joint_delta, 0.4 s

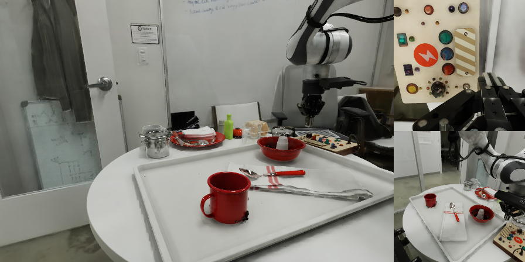R joints -9 44 -18 -89 18 132 -29, 648 -283 109, 2 0 -100, 7 100 0, 0. Camera 129 483 311, 85 -46 -26, -48 -88 -3

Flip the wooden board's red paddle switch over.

R452562500608495442475500
